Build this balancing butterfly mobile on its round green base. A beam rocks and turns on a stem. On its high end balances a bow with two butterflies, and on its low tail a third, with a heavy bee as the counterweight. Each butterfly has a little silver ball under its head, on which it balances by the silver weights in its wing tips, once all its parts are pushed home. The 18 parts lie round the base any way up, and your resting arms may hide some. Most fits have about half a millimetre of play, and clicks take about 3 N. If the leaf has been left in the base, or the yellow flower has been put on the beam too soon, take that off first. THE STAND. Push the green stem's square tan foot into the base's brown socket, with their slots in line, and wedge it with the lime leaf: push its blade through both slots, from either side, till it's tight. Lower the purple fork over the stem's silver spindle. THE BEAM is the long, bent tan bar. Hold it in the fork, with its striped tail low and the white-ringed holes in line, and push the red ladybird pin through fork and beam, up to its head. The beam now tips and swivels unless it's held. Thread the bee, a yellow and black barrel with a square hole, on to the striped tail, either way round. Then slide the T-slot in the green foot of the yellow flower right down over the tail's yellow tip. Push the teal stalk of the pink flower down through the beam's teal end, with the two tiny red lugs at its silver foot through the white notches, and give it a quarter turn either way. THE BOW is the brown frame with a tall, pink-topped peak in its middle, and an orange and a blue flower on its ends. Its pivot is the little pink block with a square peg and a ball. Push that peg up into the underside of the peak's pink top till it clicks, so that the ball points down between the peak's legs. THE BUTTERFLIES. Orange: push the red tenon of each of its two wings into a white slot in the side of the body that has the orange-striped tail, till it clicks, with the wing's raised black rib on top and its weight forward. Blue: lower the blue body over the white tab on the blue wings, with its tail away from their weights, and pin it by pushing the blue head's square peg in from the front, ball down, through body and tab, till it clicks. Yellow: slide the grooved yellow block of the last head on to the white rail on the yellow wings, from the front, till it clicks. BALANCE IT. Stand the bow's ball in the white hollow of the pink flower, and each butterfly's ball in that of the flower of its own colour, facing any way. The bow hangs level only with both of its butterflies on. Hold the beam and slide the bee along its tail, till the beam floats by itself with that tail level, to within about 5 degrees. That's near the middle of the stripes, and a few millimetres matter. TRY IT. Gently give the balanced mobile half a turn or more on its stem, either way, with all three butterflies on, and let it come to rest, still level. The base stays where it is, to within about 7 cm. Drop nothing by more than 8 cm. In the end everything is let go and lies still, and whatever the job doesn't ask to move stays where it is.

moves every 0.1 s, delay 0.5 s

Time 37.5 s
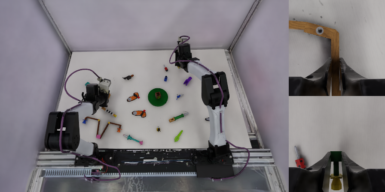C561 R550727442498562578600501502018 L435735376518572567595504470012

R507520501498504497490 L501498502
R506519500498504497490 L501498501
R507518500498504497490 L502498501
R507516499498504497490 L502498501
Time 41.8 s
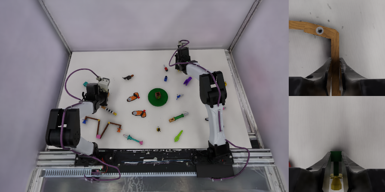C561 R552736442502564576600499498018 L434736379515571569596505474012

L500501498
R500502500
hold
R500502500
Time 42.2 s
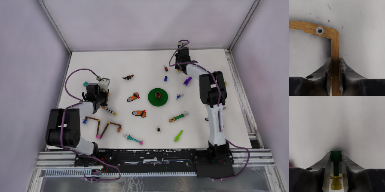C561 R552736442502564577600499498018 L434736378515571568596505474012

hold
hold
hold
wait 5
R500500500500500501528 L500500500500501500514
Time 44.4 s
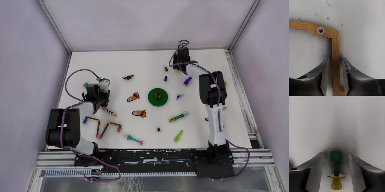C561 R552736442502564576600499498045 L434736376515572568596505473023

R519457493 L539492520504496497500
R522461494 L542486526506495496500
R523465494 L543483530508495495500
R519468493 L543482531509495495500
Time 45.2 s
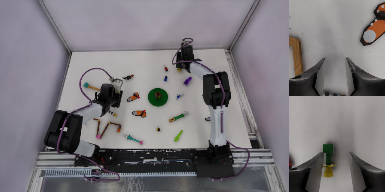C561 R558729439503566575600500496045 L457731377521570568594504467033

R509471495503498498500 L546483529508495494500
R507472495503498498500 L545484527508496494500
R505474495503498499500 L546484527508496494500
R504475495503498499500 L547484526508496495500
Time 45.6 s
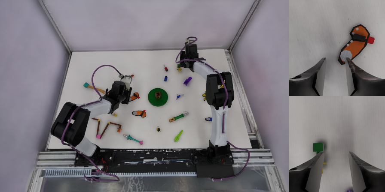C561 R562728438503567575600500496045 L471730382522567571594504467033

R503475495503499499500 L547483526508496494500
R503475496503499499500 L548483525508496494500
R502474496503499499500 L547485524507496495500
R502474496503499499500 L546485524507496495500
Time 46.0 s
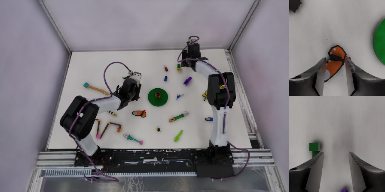C561 R563727438503566575600500496045 L482729386524564573594503467033

R502475497503499499500 L546486523507497495500
R501481499503499499500 L545488521506497495500
R501492499 L544489520505497496500
R501504499 L531491516504496497500
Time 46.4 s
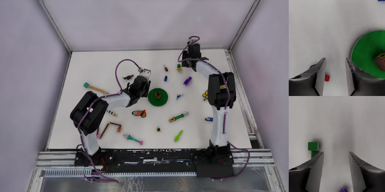C561 R564726437503567574600499497045 L498727392526559577594502466033

R501509499 L527492513503496497500
R500508500 L522493512503496498500
R500506501 L524493513503497498500
R499506500 L524493512503497498500
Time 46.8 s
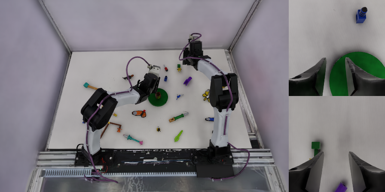C561 R564718437503563577600499497045 L510725397528554579594501466033

R499506500 L520494509502498498500
R499506500 L515496510502497498500
R499506500 L511497511502497498500
R499505501 L508499512502497498500
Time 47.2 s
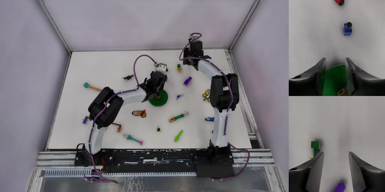C561 R564719437503564577600499498045 L518723400529552580594501466033

R499505500 L508499512502497498500
R500505500 L508498513502497498500
R500505500 L508497514502497498500
R499505500 L506495512502497498500
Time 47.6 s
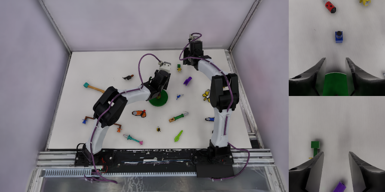C561 R564719437503564577600499498045 L523724402529551581594501466033

R499505500 L504495509501497498500
R500504500 L503495507501497499500
L503495507501497498500
L503495507502497498500
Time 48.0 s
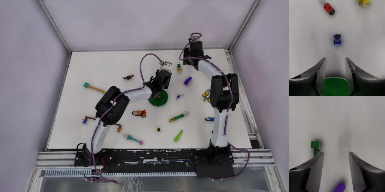C561 R564719437503564577600499498045 L524725404529551581594501466033

L501496507502497498500
L502497506501498499500
L501496504
L502496503
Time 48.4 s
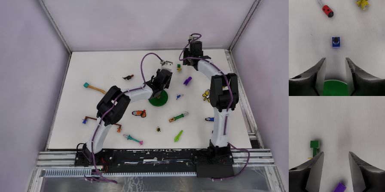C561 R564720437503565576600498498045 L525725405529551581594501466033

hold
hold
hold
R500498501
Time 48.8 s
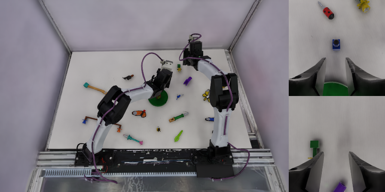C561 R564720437503565576600498498045 L526724406528550582595500467033

hold
hold
hold
hold
hold
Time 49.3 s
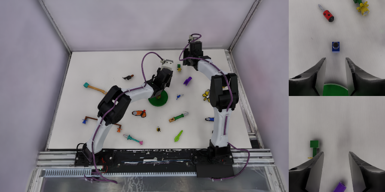C561 R564720437503565576600498498045 L526724406528550582595500468033

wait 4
L502505506
L504509511
L506512515500500499500
L503514514
L501512513
L500507513
L501503513
L502504511
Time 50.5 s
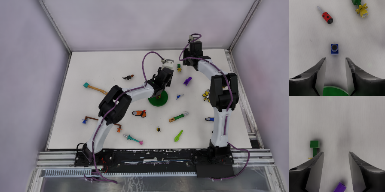C561 R564720437503565576600499498045 L528726409528549582595500468033

L501505510
L501507509
L499507506
L498505504
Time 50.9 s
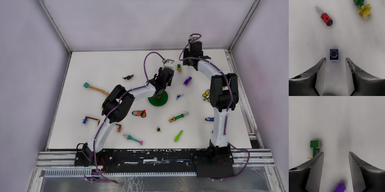C561 R564720437503565576600499498045 L529728412527549583595499469033

L497504502
L498503502
L498503502
L498503502
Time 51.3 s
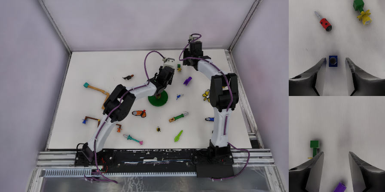C561 R564720437503565576600499498045 L530728414527548583595499469033

L497503502
L498503502
L499502501
hold
hold
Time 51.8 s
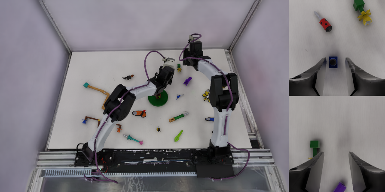C561 R564720437503565576600499498045 L529729414528549583595498469033

hold
hold
hold
hold
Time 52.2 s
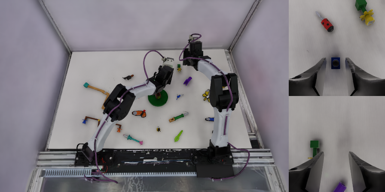C561 R564720437503565576600499498045 L529730415528550582595499468033

hold
L501499499500499500467
L501499499500499500467
L500500499500499500478
L500501499500499500490
L500501499500499500490
L499501499500499500490
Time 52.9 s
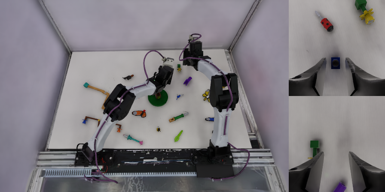C561 R564720437503565576600499498045 L529730415528550582595499468023

hold
hold
hold
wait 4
R492492490503496501490 L500488499
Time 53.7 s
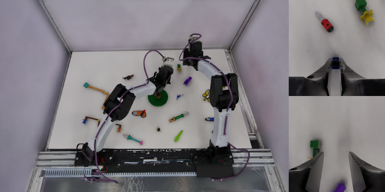C561 R564720437503565576600499498045 L529729415528549582595499468011

R484486479506491502490 L501475499
R485487478505492502492 L501475499
R481477471508489502500 L501470497498504496490
R477466473512487502500 L501466494497507491490
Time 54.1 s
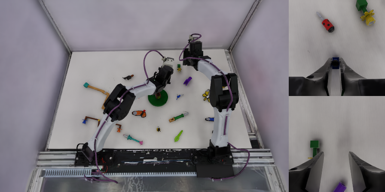C561 R564720437503564576600499498044 L528729415527549582595499469011

R474468467513485503500 L502462492496510488490
R470469463514483503500 L502460488495512486490
R467470463515482503500 L500461489494513484490
R469476464514483503500 L501466488494513485490
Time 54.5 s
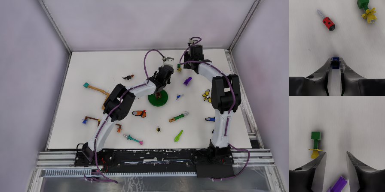C561 R563721432498564577600501502036 L528730414526552581595501469011

R468478463514482503500 L502469486493514484490
R467479462514482503500 L505469484493516483490
R470483463513483503500 L505469484493515484490
R468485461514482503500 L505465485494515483490
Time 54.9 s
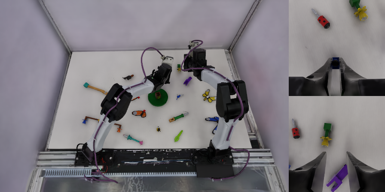C561 R557713420485554583599503516036 L528724411538554575592489462011

R468486459515481504500 L505462484494516482490
R471489461513483503500 L505464484495515483490
R469491459513482503500 L505463483495516482490
R469490460515482503500 L505463483495516482490
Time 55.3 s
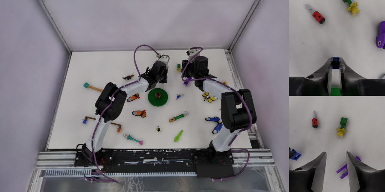C561 R552710410473546585596504528036 L527723408549556567587478455011

R471493461514483503500 L505464483495515483490
R473496462512484503500 L505463483495515483490
R476495468512486503500 L504462484496514484490
R479496471511487502500 L504464484497514484490
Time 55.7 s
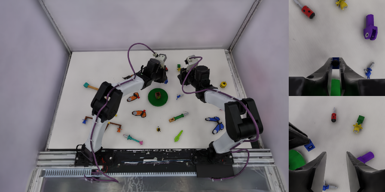C561 R545708400460536584591504541036 L526720405561555557579465450011

R481498473509489502500 L503465485498513486490
R485498479507491501500 L503467487499511488490
R486498487506493501500 L502467487500510488490
R488499493504495500500 L502467488500510489490
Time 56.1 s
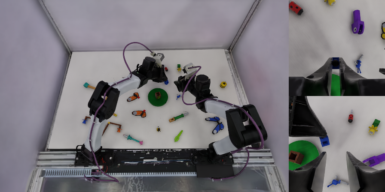C561 R539708389447525581584502554036 L527717402573551546568451446011

R488502495503496500500 L501467488500510488490
R488507497501496499500 L500467489500510489490
R488510499500497499500 L500467489500510488490
R488512501499497499500 L499468488500510489490
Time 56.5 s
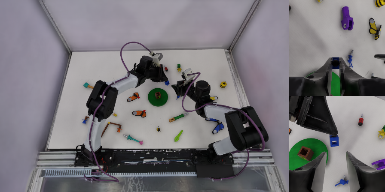C561 R536707386442520579581501559036 L527716400578548539562444445011

R489508500 L500469490501509490490
R491503500 L500471491502507492490
R493501499 L500472492502506493490
R494501498 L500474493503505494490
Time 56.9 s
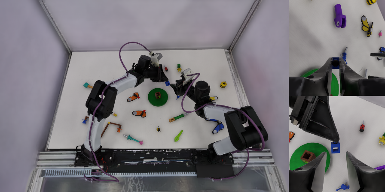C561 R533707386440518578580500561036 L527714398583545533555438444011

R494502498 L499474494503505494490
R495502498 L499474494503504495490
R497503499 L499476496503504495490
R499502500 L499482497503503496490
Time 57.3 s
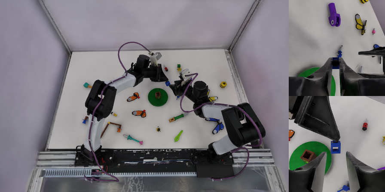C561 R532708387440518578579500561036 L527713397585542530552435444011

L500493498501502498490
L500503499
L500508499
L500509500
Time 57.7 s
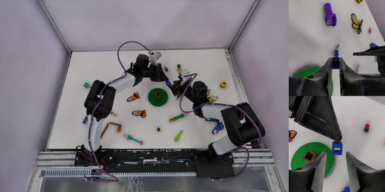C561 R531708386439518577578500562036 L527707396588538528548435441011

L500509500
L500508500
L500508500
L499508500
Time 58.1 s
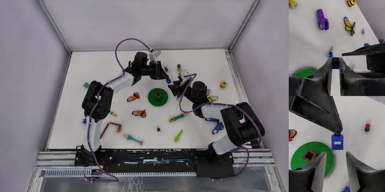C561 R531708386439518577578499563036 L527704396589536528545435439011

L500508500
L500507500
L500507501
L500506501
L500506501
L500504501
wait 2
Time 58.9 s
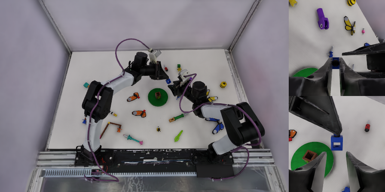C561 R531708386439518577578499563036 L527705396589536527545434440011

hold
R497502504499500500500
R494503508498501499500
R493504509
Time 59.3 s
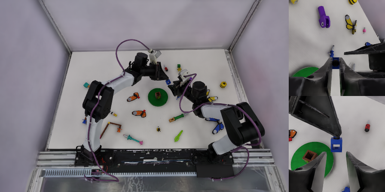C561 R531708386439518577578499563036 L527706396589537527546434441011

R494506508497501499500
R497509506497501499500
R497510506496501499500
R496509506497501499500
R495508506
R497507504
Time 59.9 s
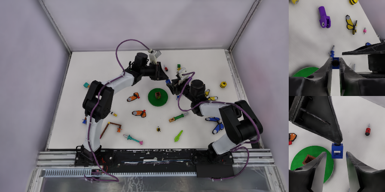C561 R528707389438517577578499563036 L527706396589538527546434441011

R499507502
R501505500
R501503500
R501503500
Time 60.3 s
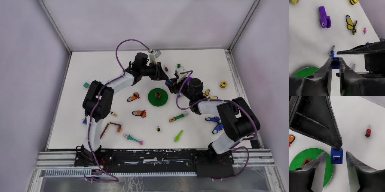C561 R526708392439518577578499563036 L527706396589538527546434441011

R500503499
R501504499
R501504499
R500504499
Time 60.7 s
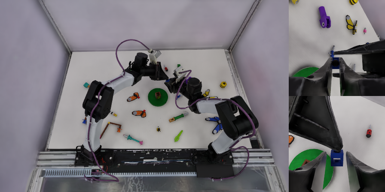C561 R526709392439519577578499562036 L527706396589538527546434441011

R500504499
R500503499
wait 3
R500500500500500501464
R500500500500500501464
R500500500500500501475
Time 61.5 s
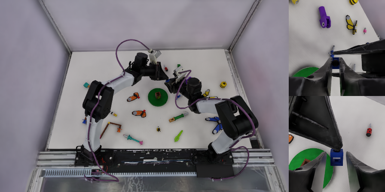C561 R526710392439520577578499562036 L527706396589537527546434441011

R500500499500499501480
R500500499500499500480
R500500499500499500480
hold
